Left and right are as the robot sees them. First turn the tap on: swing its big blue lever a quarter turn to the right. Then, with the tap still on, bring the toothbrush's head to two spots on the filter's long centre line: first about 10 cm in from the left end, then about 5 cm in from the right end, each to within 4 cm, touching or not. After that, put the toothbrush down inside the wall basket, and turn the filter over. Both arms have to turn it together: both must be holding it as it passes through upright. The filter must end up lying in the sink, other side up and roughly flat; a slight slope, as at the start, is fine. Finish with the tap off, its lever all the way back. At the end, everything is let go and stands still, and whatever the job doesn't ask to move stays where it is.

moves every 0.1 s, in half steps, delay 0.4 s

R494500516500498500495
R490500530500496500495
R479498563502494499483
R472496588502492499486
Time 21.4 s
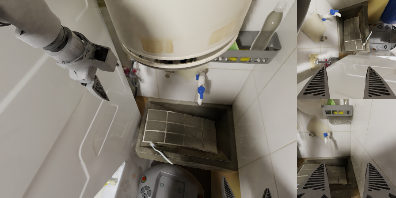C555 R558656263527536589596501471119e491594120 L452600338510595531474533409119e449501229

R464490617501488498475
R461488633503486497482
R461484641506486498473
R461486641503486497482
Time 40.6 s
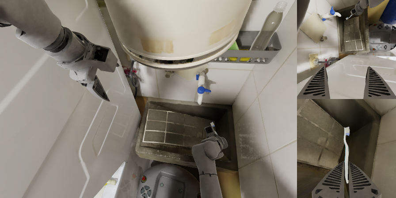C555 R573740328542582538586450512010e516649220 L452600338510594531474533409119e448500230

R506376473518474461500e513516383 L504614484496500501489
R506372473517470459500e524508380 L506620484496500501494e506510546
R495382470516468462500 L506622484494500500489e505512557
R498378471515470460500 L503622482494498500492
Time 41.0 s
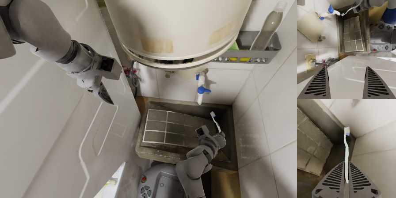C555 R571715329555563555570429512010e513654203 L453611338511594532475533409110e449501232

R503370474515476460500 L505624482494498500489
R502368479516480462500 L507624481496500499493
R502368485518486461500 L509624483496500499490
R501368489520492463500 L515624479494500500493
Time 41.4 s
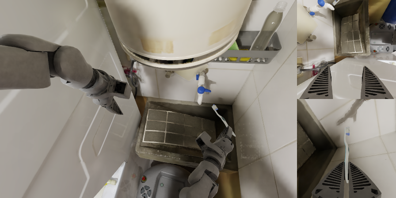C555 R572684325556535575540409512010e521655179 L455636337511595530476532409092e452505243

R502368493521500465500e502498491 L517622480494498500489
R503366497521506466500e488504510 L518620484496498499493
R504368501524512470500 L521620485495498497489
R506364505527516471500 L528622483495500497492
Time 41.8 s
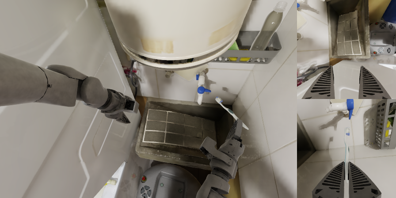C555 R574656322554508584513401502010e530654170 L457659335512595529477531408077e457513257

R509362508527520473500 L533620486495500497489
R510360512528524475500 L535618485494500495493
R510360518525524474500e448506599 L542616485496498495492
R508362525520522471500e453498602 L543616485496498495496
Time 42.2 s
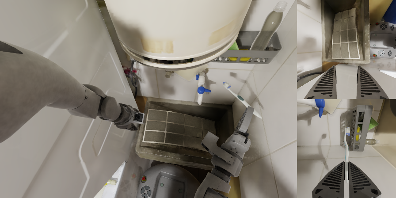C555 R574631321558485580491401487010e529655173 L460679334513595528479531407063e462525268

R504376543506518471500 L547616484496500495500
R503386558496516472500 L550614485496498493500
R503414572480510475500 L556610483496500493500
R502436583466506477500 L561606486496500495500
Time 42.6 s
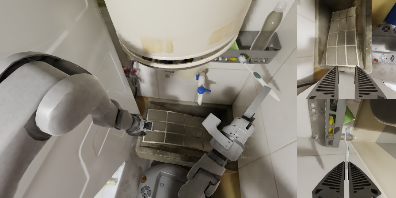C555 R576603324564459565468409474010e522656189 L468701334516595527481530407050e468542277

R498462584454502480500 L561604488496498495500
R496478585447500483500 L561602486496500495500
R495488573452500485500 L552584484496500495500
R496490562459500487500e526484553 L542570485
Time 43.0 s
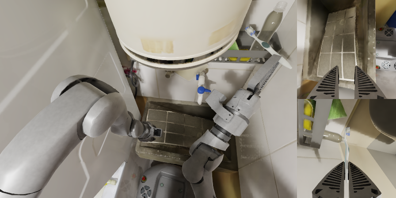C555 R577583339560453565447416489010e523655207 L480724333520594527484530406049e471563282

R498492542470500492500e515484543 L526546490498500499500
R498492528482498497500 L514528490
R500494513493500498500 L505512494
R501494502 L499506496
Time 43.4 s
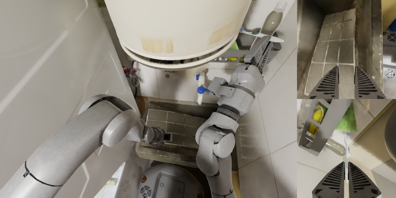C555 R577582355557474578439423518010e530653216 L491740333524594526485530406049e472578283

hold
hold
hold
hold
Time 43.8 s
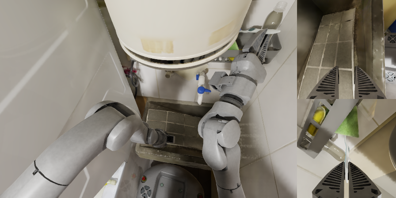C555 R576581359556479580437426524010e532651221 L493744332524594525485529405049e472583282

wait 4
R501512504496498501500
R501524510492496502500
R503542518487494504500 L499508502
R504554522483492507500 L495518504
R502546520483492507500 L489532505
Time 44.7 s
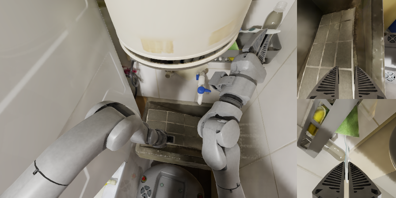C555 R576581359556479580437426524010e532651221 L493744332524594525485529405049e472583282

R499536517485494507500 L485542507499502498500
R500522515487494506500 L487542504
R500514513491496505500 L490536501e496542493
R500504506496498501514 L494526500e501532489
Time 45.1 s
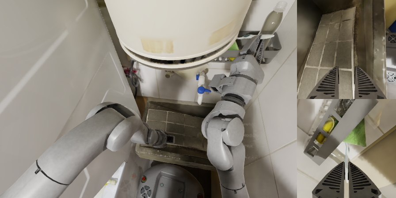C555 R576591363552490585439426529010e534650221 L493747333524594525486529405049e471587282

R499502504499498502509 L503520497
R500500500499498502510 L502514499
R499498498498500501505 L499510502
R493500490 L497504509498506501500
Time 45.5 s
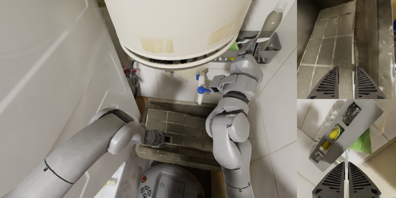C555 R576594365550497586440427532014e535649223 L490754334525594525485529405049e469594282

R486500481 L496500516496512501500
R486514473500498500505 L501496523496516501500
R486526469500498500505 L501496525496518501500
R477536451501500502505 L501498525498514501500
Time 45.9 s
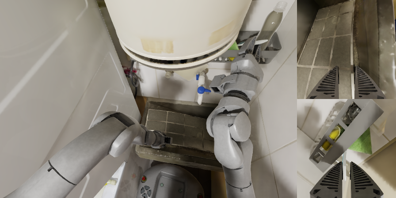C555 R576594365550498586441426533023e535649223 L490756334525594524484528405049e469597282

R466542437 L501498523498512501500
R471568438499494519500 L501500516498508501500
R476588442502488535500 L500498515
R481602449504486549500e451514406 L499500502
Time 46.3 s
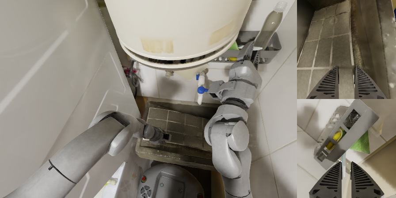C555 R573596358550497587441426532028e533652215 L490755339526595518473525407049e466599283

R482616455503484558500e448508409 L498500501
R481620458503486560500 L498500499
R480622460503488558500
R477626465499490559500
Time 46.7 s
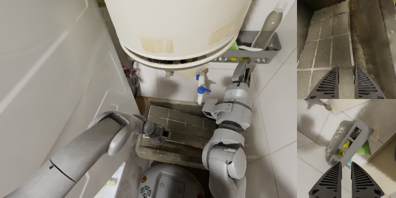C555 R568608348545503589452417527029e529656201 L490755341527595516471524407049e465601284

R475628466497492559500
R470630471495494560500
R469632474493496559500
R466630477491496555500
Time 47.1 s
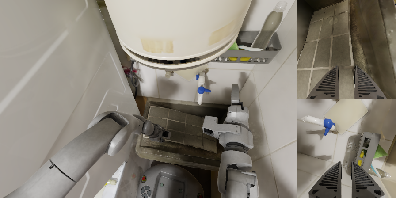C555 R562634340528519594492403521029e519656185 L490756341527595516471524407049e465601284

R461632481490494549500
R456632484487488539500
R454630485485486532500
R448626488481480520500
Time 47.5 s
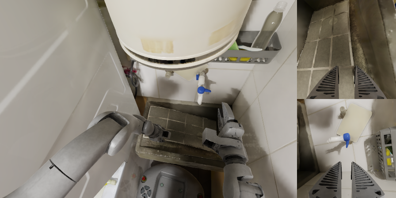C555 R556660335513531594532409526029e513654178 L490756341527595516470524408049e465601284

R446624493478476511500
R447620497478472503500
R445618498477468499500e564512533
R454590501482474497500e555508531
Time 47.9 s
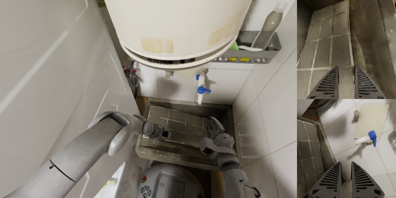C555 R546687332495543590549422540029e514654178 L490755341527595516470524408049e465601284

R473564502486482496500
R484530503493490498500
R497504503
R498496501
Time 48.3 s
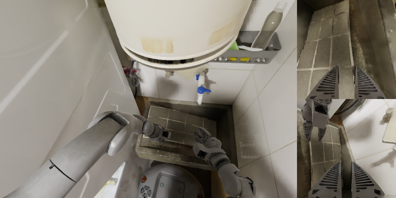C555 R536709332479555581541430559029e522656183 L490755341527595516470524408049e465601284

R498498501
R496498501
R496496501
hold
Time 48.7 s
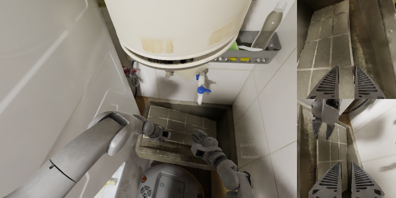C555 R533715332475560576536432564029e526657186 L490755341527595516470524408049e465601284

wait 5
L500502500
hold
L499504498
hold
hold
L498502501
L498504501
hold
L500500500
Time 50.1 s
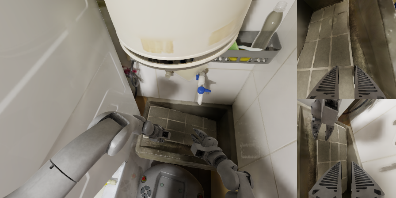C555 R533714332475559577536432564029e526657186 L490756341527595516470524408049e465601284

hold
L500498500
L499496498
hold
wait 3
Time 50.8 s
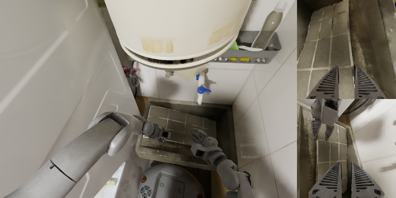C555 R533714332475559577536432564029e526657186 L489756341527595516470524408049e465602284

L502498499
L502498501
L501500504
hold
L499500504
L497500505
L497500505
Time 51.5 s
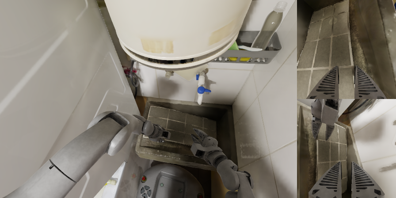C555 R533714332475559577536432564029e526657186 L490755341527595516470524408049e465601284

L498502507
L496502507
L500500500
hold
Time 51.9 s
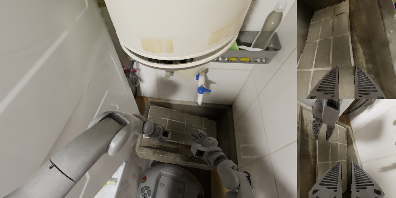C555 R533714332475559577536432564029e526657186 L490755341527595516470524408049e465601284

hold
hold
hold
hold
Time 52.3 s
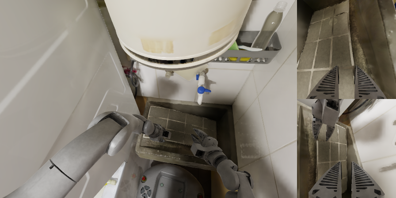C555 R533714332475559577536432564029e526657186 L491755341527595516470524408049e465601284

hold
hold
L500502500
L499502498
